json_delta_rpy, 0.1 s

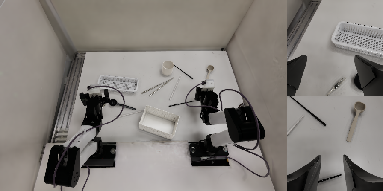R 339 -306 95, 96 -11 -25, -8 -99 14, 39. L 301 320 135, 96 22 -17, 21 -97 -8, 92. Camera -173 53 951, 49 -1 -87, -2 -100 0

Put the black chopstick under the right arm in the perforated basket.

{"right": {"position": {"x": 16.2, "y": 7.4, "z": -3.7}, "rotation": {"roll": -0.8, "pitch": 3.9, "yaw": 4.1}, "grip": 0.35}}
